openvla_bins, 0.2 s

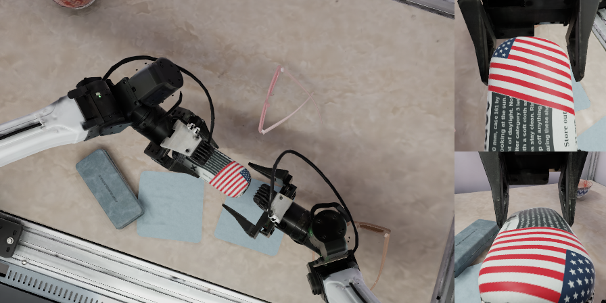R 27 67 986, -84 -50 22, 54 -83 13, 85. L -45 13 968, 68 53 50, -56 82 -12, 57. Camera 1125, 0 -14 -99

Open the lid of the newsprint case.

129 129 128 127 129 128 227 128 128 128 128 128 128 125
